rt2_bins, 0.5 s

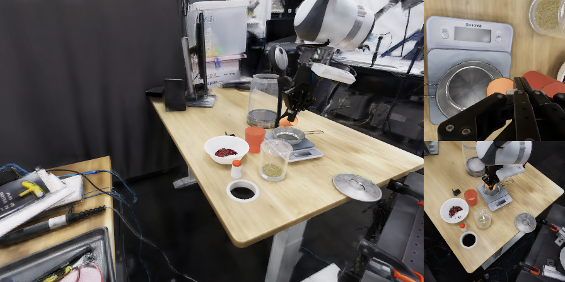R 512 -100 143, 9 24 -97, 37 89 26, 2. Camera 204 528 418, 66 -58 -49, -67 -75 -2

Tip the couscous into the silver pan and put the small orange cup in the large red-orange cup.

0 152 112 116 129 94 151 255
